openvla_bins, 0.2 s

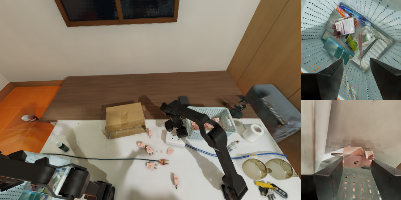R 212 193 874, 41 60 69, -13 -71 69, 36. L -507 330 539, -17 64 75, 88 -25 41, 40. Camera 817, -3 -66 -75

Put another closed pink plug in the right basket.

120 117 115 129 127 129 76 128 128 128 128 128 128 118
